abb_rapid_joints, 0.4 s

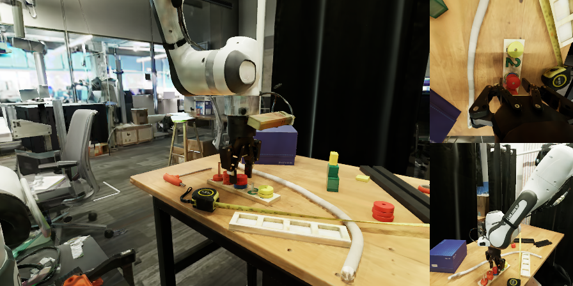R joints 9 19 7 -127 -3 147 -78, 530 154 38, 0 0 -100, -100 -8 0, 53. Camera 78 -301 271, 61 76 -21, 78 -63 -2
MoveAbsJ [8.6,19.2,7.2,-127.3,-2.8,147.0,-77.5], vmax, fine, tool0;
g_MoveTo 52.9;

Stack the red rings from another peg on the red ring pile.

g_MoveTo 0.0;
